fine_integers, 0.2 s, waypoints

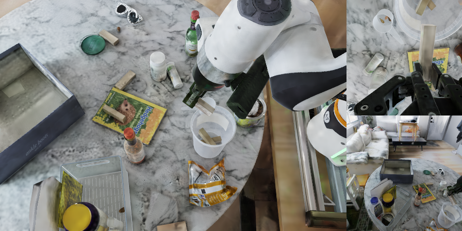R 407 2 202, 22 -13 -97, 50 87 0, 15. Camera 428 365 816, 3 -45 -89, -100 -7 0
40669,183,20219,7454,27877,-1013,1542

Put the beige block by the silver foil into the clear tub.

38739,1429,20683,7455,27425,-1184,12
